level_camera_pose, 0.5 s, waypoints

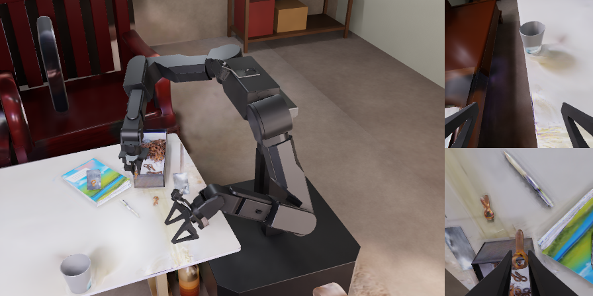R -325 1092 1436, 0 100 -2, -100 0 7, 18. L -155 1031 1058, -78 53 -33, -30 15 94, 99. Base. Camera 1214, 0 56 83, 100 0 0
R419773609500600498400500507018 L461758514422553467470515594099 B500500500

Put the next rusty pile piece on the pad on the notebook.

R376775635501600498402501480013 L461758515422553467470515594099
